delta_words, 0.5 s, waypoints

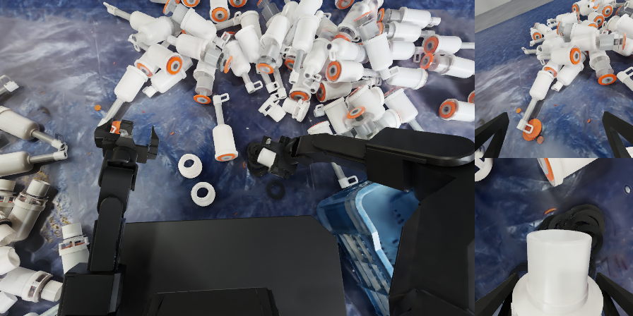R 164 847 222, -38 92 5, 33 9 94, 80. L -246 669 263, -4 39 92, 96 29 -8, 99. Camera 955, 5 96 26, 100 -5 0

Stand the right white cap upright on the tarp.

R left 159 down 20 near 43 tipaway 8 ccw 20 tipleft 28 close 2
